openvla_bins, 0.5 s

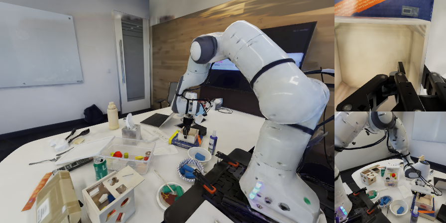R 146 192 1033, -5 94 34, -43 29 -85, 26. Camera 610, 3 -94 -34

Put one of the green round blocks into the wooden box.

129 119 125 128 128 128 75
